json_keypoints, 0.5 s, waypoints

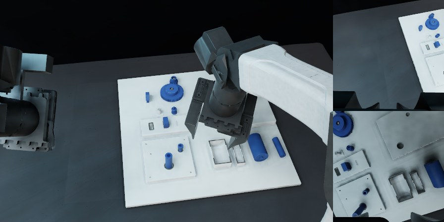R 309 -153 102, 30 -1 -95, -42 -90 -12, 72. L 297 169 178, 59 -16 -79, -26 -97 0, 30. Camera -112 -3 708, 64 -9 -76, -15 -99 -2
{"right": {"points": [273.3, -151.7, 216.1, 328.4, -110.9, 107.3, 289.9, -194.1, 95.8]}, "left": {"points": [226.3, 188.3, 273.1, 290.8, 144.9, 178.4, 303.9, 192.9, 178.3]}}

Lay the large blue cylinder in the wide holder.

{"right": {"points": [297.9, -199.9, 223.5, 354.5, -193.8, 107.8, 271.8, -238.2, 103.2]}, "left": {"points": [226.5, 188.3, 273.0, 290.8, 145.0, 178.1, 303.8, 192.9, 178.1]}}
